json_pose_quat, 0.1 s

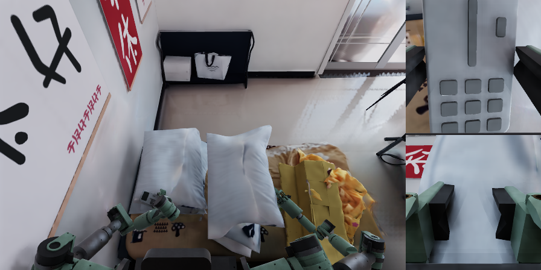R 490 -477 416, 76 64 14, 12 7 -99, 24. L 403 196 453, 52 41 -75, 85 -33 41, 65. Camera -109 -61 1609, 65 0 -76, 0 -100 0
{"right": {"position": [0.490, -0.477, 0.416], "rotation": [0.680, -0.600, 0.269, -0.324], "gripper": 0.024}, "left": {"position": [0.403, 0.196, 0.453], "rotation": [0.002, -0.735, -0.579, -0.354], "gripper": 0.065}}

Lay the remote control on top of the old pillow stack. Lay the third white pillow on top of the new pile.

{"right": {"position": [0.470, -0.498, 0.379], "rotation": [0.683, -0.596, 0.273, -0.323], "gripper": 0.000}, "left": {"position": [0.450, 0.194, 0.491], "rotation": [-0.004, -0.756, -0.576, -0.311], "gripper": 0.052}}
